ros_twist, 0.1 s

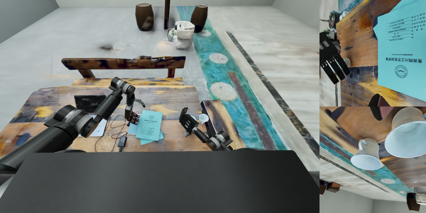R 505 -302 77, 19 9 -98, 97 -17 17, 107, tips -36 85 167, 40 201 220, 36 228 196, 36 247 164. L 586 149 177, 74 -32 -59, 62 -1 78, 117, tips -34 -92 164, 53 -218 212, 48 -244 186, 48 -262 154. Base. Camera 112 2 963, 55 0 -84, -1 -100 0

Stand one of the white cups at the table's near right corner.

right_twist: {linear: {x: 0.009, y: -0.013, z: -0.021}, angular: {x: 0.00, y: 0.00, z: 0.00}}
right_gripper: {position: 0.107}
right_thumb: {thumb_x: 0.000, thumb_y: 0.000, thumb_z: 0.000}
right_index: {index_x: 0.000, index_y: 0.000, index_z: 0.000}
right_middle: {middle_x: 0.000, middle_y: 0.000, middle_z: 0.000}
right_ring: {ring_x: 0.000, ring_y: 0.000, ring_z: 0.000}
left_twist: {linear: {x: 0.001, y: 0.017, z: 0.003}, angular: {x: -0.03, y: -0.01, z: 0.00}}
left_gripper: {position: 0.117}
left_thumb: {thumb_x: 0.000, thumb_y: 0.000, thumb_z: 0.000}
left_index: {index_x: 0.000, index_y: 0.000, index_z: 0.000}
left_middle: {middle_x: 0.000, middle_y: 0.000, middle_z: 0.000}
left_ring: {ring_x: 0.000, ring_y: 0.000, ring_z: 0.000}
cmd_vel: {linear: {x: 0.000, y: 0.000}, angular: {z: 0.00}}
